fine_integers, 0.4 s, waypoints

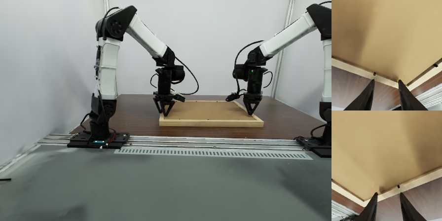R 242 -222 45, -1 -3 -100, 86 -51 1, 44. L 210 189 42, -2 4 -100, -86 -51 0, 49. Camera -560 130 303, 95 6 -31, 6 -100 0
24215,-22164,4452,27072,15459,-396,4404,20955,18854,4165,-27111,15356,613,4868

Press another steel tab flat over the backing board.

24435,-21899,4623,27144,15282,214,4355,21253,18469,4790,-27187,15132,67,4892
